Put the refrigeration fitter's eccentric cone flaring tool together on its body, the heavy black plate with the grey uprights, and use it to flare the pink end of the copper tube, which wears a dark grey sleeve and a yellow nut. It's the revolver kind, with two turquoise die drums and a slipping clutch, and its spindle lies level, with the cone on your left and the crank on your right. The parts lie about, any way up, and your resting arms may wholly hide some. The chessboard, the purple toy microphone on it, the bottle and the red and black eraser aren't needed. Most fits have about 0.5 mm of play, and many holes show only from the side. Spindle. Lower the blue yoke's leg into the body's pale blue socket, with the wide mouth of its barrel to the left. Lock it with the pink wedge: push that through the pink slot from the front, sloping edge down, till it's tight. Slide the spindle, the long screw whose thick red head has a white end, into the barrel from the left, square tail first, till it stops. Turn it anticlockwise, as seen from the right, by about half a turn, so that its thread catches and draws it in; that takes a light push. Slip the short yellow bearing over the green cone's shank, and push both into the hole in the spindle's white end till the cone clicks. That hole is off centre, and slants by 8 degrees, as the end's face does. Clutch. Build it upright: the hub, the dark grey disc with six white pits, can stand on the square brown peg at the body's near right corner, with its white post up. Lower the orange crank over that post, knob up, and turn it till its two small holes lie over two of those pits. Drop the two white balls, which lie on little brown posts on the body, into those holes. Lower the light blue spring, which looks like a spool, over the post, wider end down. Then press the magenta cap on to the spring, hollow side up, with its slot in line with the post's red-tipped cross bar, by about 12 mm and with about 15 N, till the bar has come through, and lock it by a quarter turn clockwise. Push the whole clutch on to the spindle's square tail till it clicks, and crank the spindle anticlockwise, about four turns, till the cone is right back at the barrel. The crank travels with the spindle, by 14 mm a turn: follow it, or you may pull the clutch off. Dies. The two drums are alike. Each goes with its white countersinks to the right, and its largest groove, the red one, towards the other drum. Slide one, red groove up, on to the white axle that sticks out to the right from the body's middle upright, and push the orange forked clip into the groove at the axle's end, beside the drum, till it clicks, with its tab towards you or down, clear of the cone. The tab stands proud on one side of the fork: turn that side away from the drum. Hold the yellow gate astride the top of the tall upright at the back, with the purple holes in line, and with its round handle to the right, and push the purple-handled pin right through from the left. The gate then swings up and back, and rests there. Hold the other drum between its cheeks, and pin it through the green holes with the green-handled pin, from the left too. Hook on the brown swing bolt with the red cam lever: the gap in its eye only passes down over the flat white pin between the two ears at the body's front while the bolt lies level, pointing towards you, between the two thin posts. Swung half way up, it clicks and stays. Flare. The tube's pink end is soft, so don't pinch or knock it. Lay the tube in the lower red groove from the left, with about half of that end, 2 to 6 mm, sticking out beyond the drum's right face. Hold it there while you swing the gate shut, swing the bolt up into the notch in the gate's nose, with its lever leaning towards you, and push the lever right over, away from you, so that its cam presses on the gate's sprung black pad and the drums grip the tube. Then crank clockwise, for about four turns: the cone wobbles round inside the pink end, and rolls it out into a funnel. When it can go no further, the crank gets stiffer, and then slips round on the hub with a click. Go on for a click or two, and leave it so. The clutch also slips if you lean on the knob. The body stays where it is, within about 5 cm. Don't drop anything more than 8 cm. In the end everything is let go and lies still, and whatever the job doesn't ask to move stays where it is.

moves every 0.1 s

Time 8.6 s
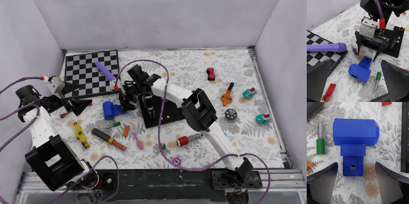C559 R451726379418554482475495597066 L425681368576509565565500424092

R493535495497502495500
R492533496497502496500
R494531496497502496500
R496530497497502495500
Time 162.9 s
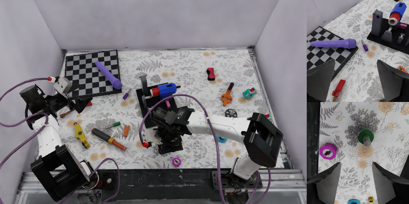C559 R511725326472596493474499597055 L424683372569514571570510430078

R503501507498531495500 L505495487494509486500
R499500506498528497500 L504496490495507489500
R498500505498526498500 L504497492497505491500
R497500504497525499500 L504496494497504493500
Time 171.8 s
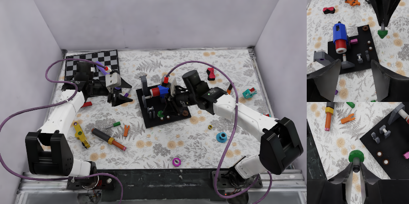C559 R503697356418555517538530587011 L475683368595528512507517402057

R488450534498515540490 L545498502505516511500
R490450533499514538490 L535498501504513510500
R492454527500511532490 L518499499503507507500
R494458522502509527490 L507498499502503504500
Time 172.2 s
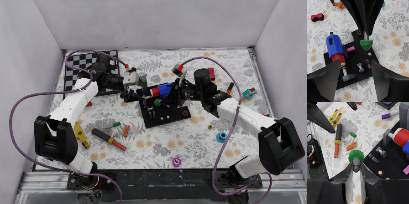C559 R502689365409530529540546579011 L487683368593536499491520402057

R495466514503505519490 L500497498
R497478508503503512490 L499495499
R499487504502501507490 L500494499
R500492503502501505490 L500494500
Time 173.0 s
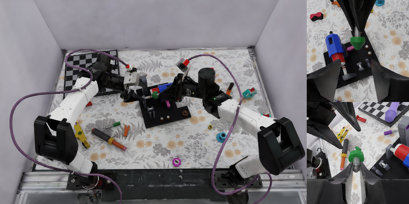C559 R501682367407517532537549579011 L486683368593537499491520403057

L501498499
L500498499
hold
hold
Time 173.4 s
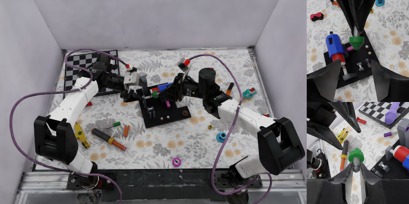C559 R500682368407516532536549579012 L487683368593537499491521403057

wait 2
L508501499
L516504499501500501500
L516504500
L515506501
L511509502
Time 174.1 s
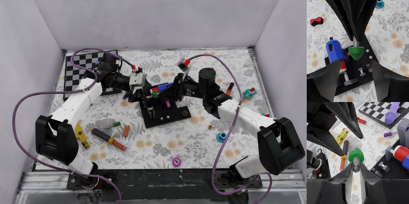C559 R501682368407516532536549579012 L492682368593538498489523403057

L511511502499497500500
L509511500
L508510501
L506508502
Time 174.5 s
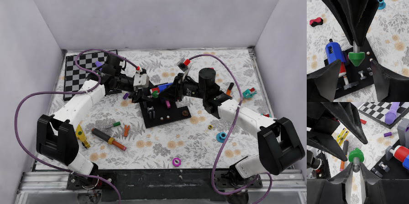C559 R501682368407516532536549579012 L495684368593538499489523403057

L507509501
L508510500
L508511500
L505510501
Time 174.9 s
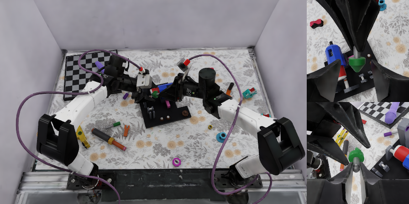C559 R501682368407516532536549579012 L497684368593538499489524404057

L502510501
L500510501498498501500
L499510501497498501500
L499510500497498501500
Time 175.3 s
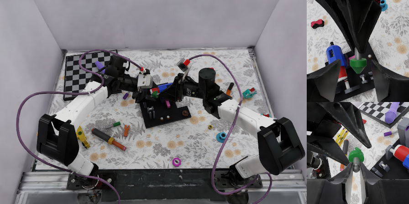C559 R501682368407517532536549579012 L498684368593538500490524404057

L499510500497499501500
L499509500
L500506500
L500504501
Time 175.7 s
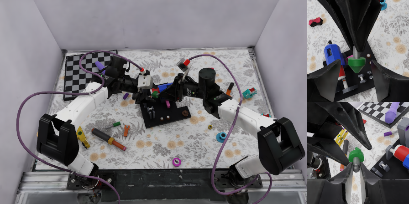C559 R501682368407517532536549579012 L498686368593538500490523403057

L500504501
L500503501
L500503501
L500502501
L500502501
L500502500
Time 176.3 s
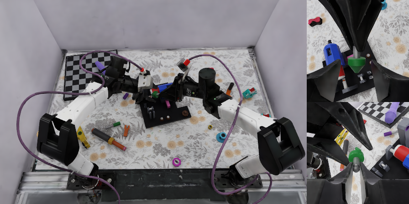C559 R501682368407517532536549579012 L498686368592538500491522403057

hold
hold
hold
L500500500500500500460
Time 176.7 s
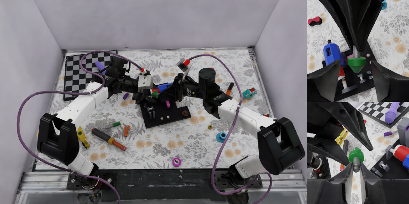C559 R501682368407517532536549579012 L498687368592538500491522403051

L500500500500500500460
L500500500500500500471
L500499501501500500487
L500499501501500500487
L500499501501500500487
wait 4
R500500500500500500524
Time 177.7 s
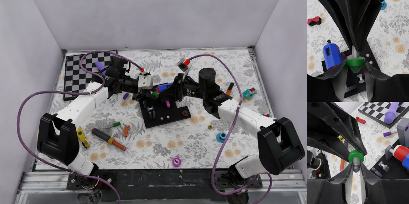C559 R501682368407517533537549579012 L498687368592538499490522403029

R500500500500500500524
R500500500500500500522
hold
hold
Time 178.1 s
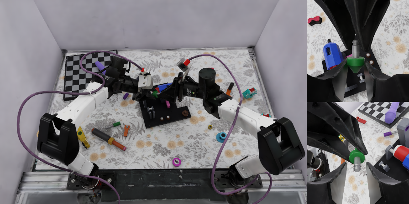C559 R501682368407517532536549579034 L498687368592539500491522403029

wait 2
R507499498
R513498495
R520497493
R522493492
R520492491
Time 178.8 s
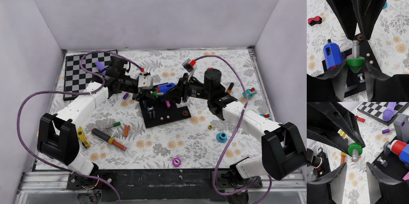C559 R506681367407516534537550578034 L498687368592539500491522403029

R513496493
R510500493
R509501494
R510501494
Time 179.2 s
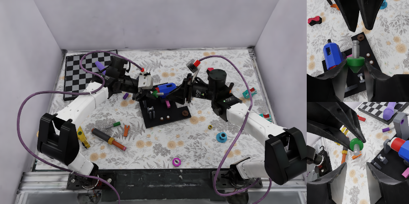C559 R509681365407516533537550578034 L498687368592539500491522403029

R511498495
R510498495
R510498495
R507500495
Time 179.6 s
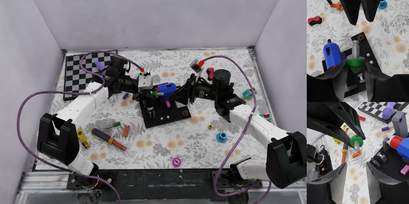C559 R512680364407516533537550578034 L498687368592539500491522403029

R505501496
R502501497
R502502498
R502501499
R502501499
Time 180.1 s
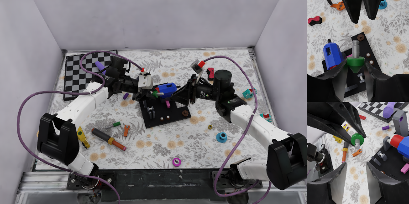C559 R513680364407516533536550578034 L498687368592539500491522403029

hold
hold
hold
hold
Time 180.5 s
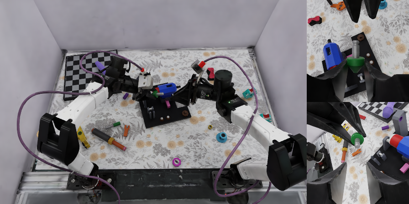C559 R513680363407516533536549579034 L498687368592539500491522403029

hold
hold
R505505499500500497500 L490499500499497498490
R511510498500500494500 L479498501499493496490
R521521495500500488506 L461497499498488494490
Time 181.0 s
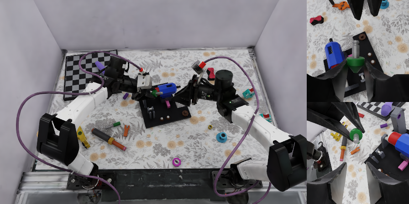C559 R515682363408519533538548579035 L495687369593538503494523403029

R529528493500500483506 L445496496496484492490
R537538490499499478510 L437490494496481489490
R542544488498499474506 L437489493496481488490
R546548486498498472510 L438492492495482487490
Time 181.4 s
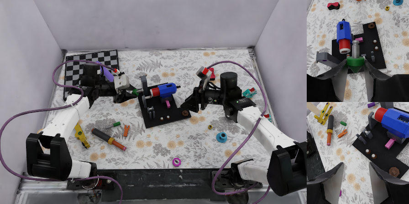C559 R526693361414537534548541577045 L475685370593530523517521404029

R549547486499498470507 L439495491494482487490
R551546488501498468510 L439497491494482487490
R553545489502498467506 L439497490494483487490
R555546489502498467500 L440496490494483486490
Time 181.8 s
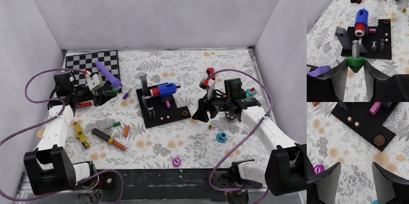C559 R540707357427560532557528578055 L452683371587520544542517411029

R557547489501498466500 L441497489493484486490
R557550487500499467500 L444501487492484485490
R556552485498499467500 L448501487492485485490
R548544487498499472500 L459502488493489487490
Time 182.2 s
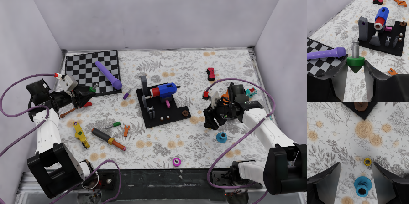C559 R555721353446578532561510578055 L431681371577513562561510422029

R541534491499499476500 L469504489493492488490
R527521496500499483500 L486504492494497490490
R517513498499500489500 L496500493497499493490
R510506500499500493500 L503498494498501495490
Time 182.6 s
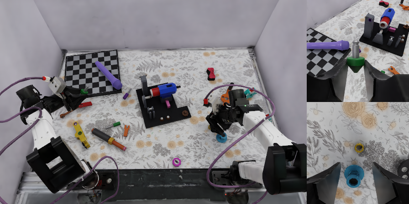C559 R563726351458585531561501579055 L424682370574511566567503425029

R506504500499500496500 L504498495498501496490
R505504500499501497500 L504499495498501496490
R504504500498501497500 L504499495498501497490
R503503499 L504499495498501497490
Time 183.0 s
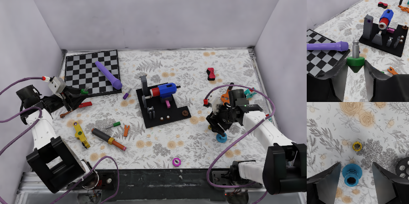C559 R564727351460586532561499579055 L425682369575510566566502425029

R502503499 L503500496498501497490
L502500497
hold
hold
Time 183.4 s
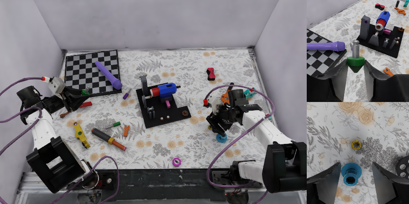C559 R564728351462587531562499579055 L425682368575509565565498424029

hold
hold
R499499501
R499498501
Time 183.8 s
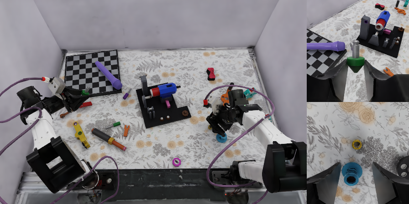C559 R564728351462587530562500579055 L425682368575509565565498424029

R499498501
R499498502
R499498502
R499498502
R497501503501503500492
R494504505500505500492
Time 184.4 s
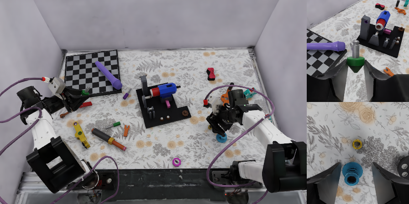C559 R564728351462587530563500578051 L425682368575509565565499424029

R491511508500508499491
R489516510500508498500
R492515508501507498500
R495516507501506499500
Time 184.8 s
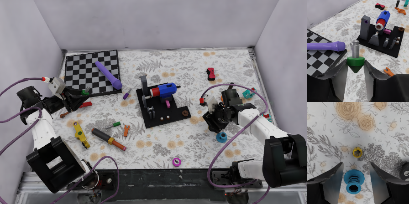C559 R561731353465588531566500575046 L425682368575509565565499424029

R497516505501505499500
R497517504501503499500
R496516502
R496514502
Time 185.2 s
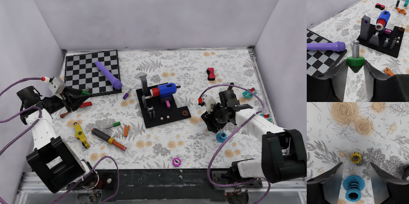C559 R561734355466588532568500573046 L425682368575509565565499424029

R496514502
R496514502
R497514501
R498511500
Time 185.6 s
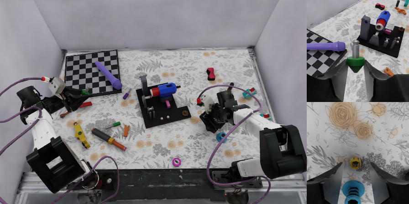C559 R560736356466588533569499573046 L425682368575509565565499424029

R499508499
R499507498
R499507497
R499507496
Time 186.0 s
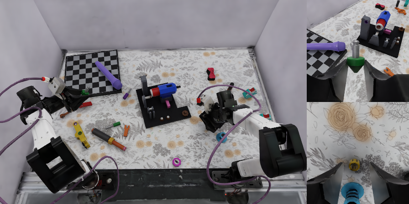C559 R559736357466588534569499572046 L425682368575509565565499424029

R500507496
R500506496
R500503499
hold
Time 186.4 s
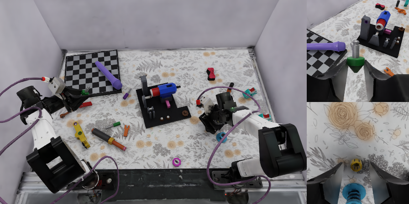C559 R559738355467588533569499573046 L425682368575509565565499424029

hold
hold
hold
hold
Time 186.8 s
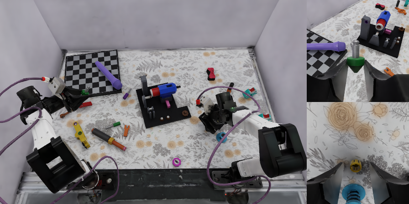C559 R559738356467588534569498572046 L425682368575509565565499424029

R500500499499500500462
R500501499499500500462
R500500499499500500474
R500500499500500500489
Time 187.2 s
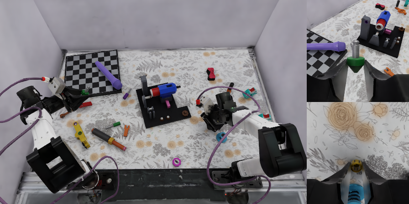C559 R559738356467588534569498572019 L425682368575509565565499424029

R500500499500500500489
R500500499500500500489
R500492499
R500484499
R500471499
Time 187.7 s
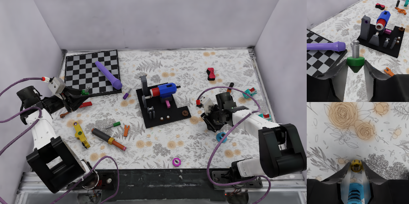C559 R560738354467589532569499572019 L425682368575509565565499424029

R500458501
R499452505
R499453504
R500470500
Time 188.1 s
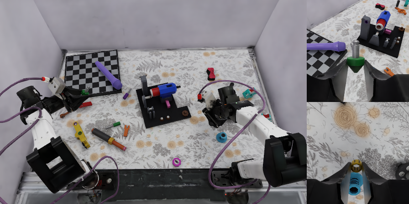C559 R559727356467588534569498572019 L425682368575509565565499424029

R501482498
R501489499
R500489501
R499488504
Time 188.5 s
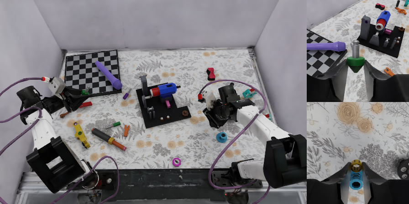C559 R560726354467589531569500572019 L425682368575509565565499424029

R499488506503500501490
R499488506503500501490
R499491505
R500495503
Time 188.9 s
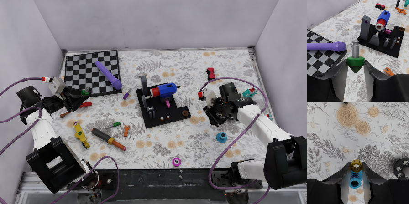C559 R559723355467588533569499572019 L425682368575509565565499424029

hold
hold
hold
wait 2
R490492503500498506490 L506500500500501501490
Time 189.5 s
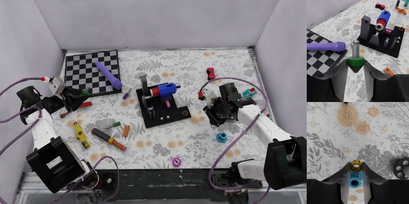C559 R559723355467588533569499572019 L425682369575509565565499424029

R481484505499498511490 L512501500500502501490
R464469509498496520490 L527503499499505502490
R451459510497495528490 L540507496498508502490
R442454509495495534490 L555513495496510502490
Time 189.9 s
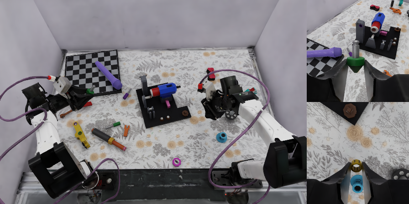C559 R551712360452581535566508575019 L434680368580508559559503419029

R438452507493494537490 L561516496495510503490
R434450506492493538490 L564518498494510504490
R431446509493492539490 L564516501495509504490
R431443511494492540490 L563517503495507504490
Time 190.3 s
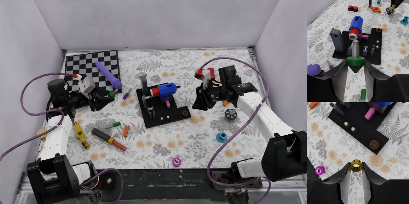C559 R534698364427562529556532576019 L456682365590512541541503409029

R432440512495493541490 L562519504495506504490
R437442512496493539490 L562519505495505505490
R441443512497493537490 L562520507495505505490
R449457509498494529490 L561519508496504505490
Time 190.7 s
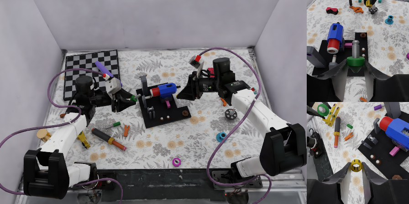C559 R519685367410537524541550576019 L476686363595516527527501404029

R456471505499495523490 L560513510498504505490
R462490500499496515490 L550505513501502504490
R467505497499497509490 L541500514502501503490
R478512497498499505490 L522499514502497502490
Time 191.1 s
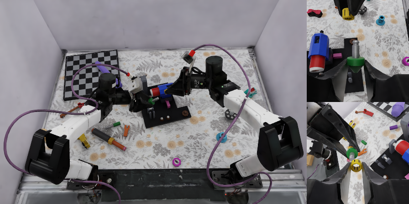C559 R506678368404520519527556578019 L494690362597522514515499401029

R488513499 L510499512502495501490
R496510502 L503499511502494501490
R498509503 L502499509502495500490
R499510503 L502499508502495500490
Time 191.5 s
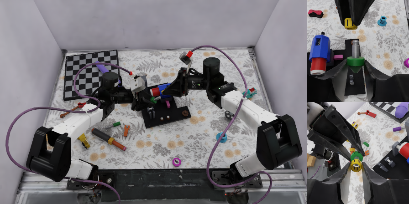C559 R504678368404518519526557578019 L496690363596522516516499401029

R499511502 L502499508501496500490
R499511501 L502501506501496500490
R499508501 L501501504
R499504501 L501502502
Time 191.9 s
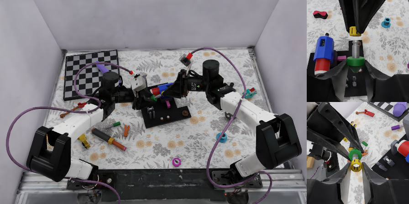C559 R504681368404519520528558577019 L496689365596521519520501402029

L500503500
L500503499
L499504498
L499504498
L499504498
L499504498
L499503498
L499503498
L499503498
R497500499501498499490 L500503498
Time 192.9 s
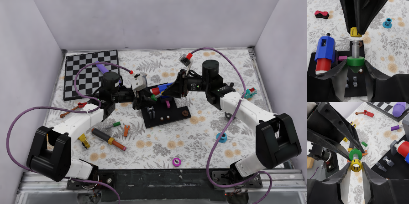C559 R504681368404519521528558577019 L496690365596521520521501402029

R495500500501496499490 L500502498
R495500500501496499490
R497498501501497500490
R498493500503497501490
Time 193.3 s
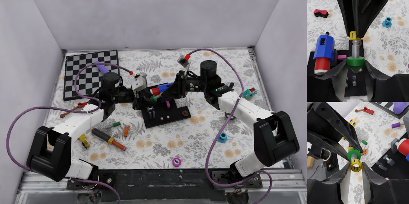C559 R503683368404520519528559576019 L496690365595522520521500402029

R498491499503497501490
R498491499503497501490
R498491499503498501490
R499492500503498501490
R499494500
